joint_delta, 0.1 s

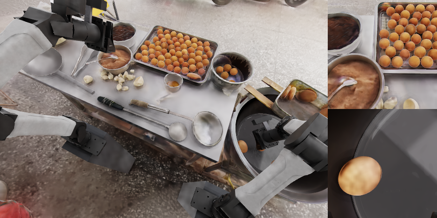R joints -23 148 89 -28 -6 -65, 374 -493 123, 9 7 -99, 67 -75 1, 34. L joints 1 71 71 -42 -1 0, 330 312 524, 74 2 -67, 3 -100 -1, 42. Camera -13 -90 946, 41 19 -89, 42 -91 0

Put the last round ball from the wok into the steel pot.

R519376479428483583499 L500500500500500500499
